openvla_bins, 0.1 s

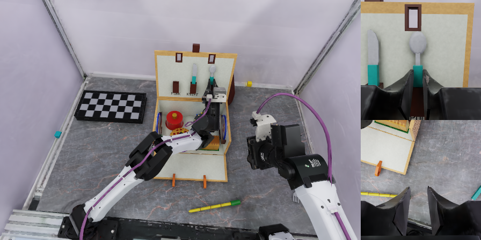R 241 120 724, -17 -8 98, 97 -21 15, 29. L 125 -153 873, 3 -100 8, 100 3 -2, 14. Camera 884, 2 -55 -83

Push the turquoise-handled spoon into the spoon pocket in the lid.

128 128 128 128 128 128 87 128 128 128 128 128 128 0
